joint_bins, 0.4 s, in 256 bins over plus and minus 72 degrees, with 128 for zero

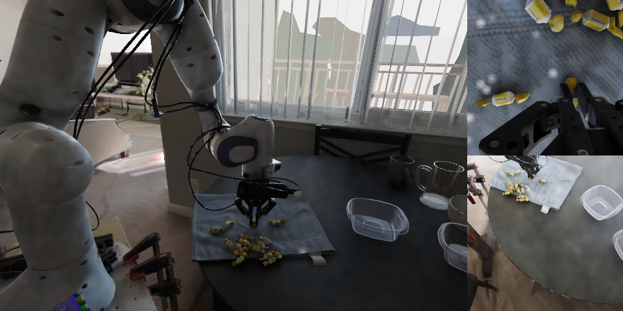R joints 19 28 -13 -134 20 160 -66, 499 35 25, -1 0 -100, -83 56 1, 15. Camera 55 -508 557, 51 76 -40, 83 -55 0

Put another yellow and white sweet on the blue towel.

127 128 128 128 127 128 129 1
